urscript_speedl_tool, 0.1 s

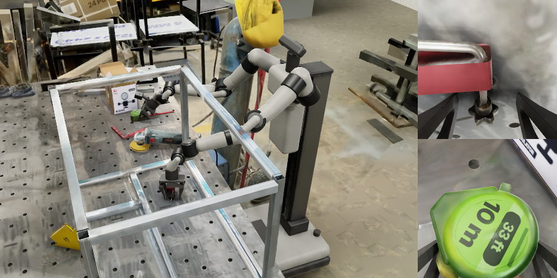R -376 1196 1979, -70 71 4, 5 -1 100, 83. L -154 1204 1324, -1 97 -23, 100 -1 -5, 59. Camera 1217, 0 56 83, 100 0 0

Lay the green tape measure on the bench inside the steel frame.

speedl(in_tool([0.082, -0.035, -0.121, 0.21, 0.12, 0.07]), a=5) # right
rq_move(132) # right
speedl(in_tool([-0.007, 0.000, -0.181, 0.03, 0.00, 0.00]), a=5) # left
rq_move(85) # left
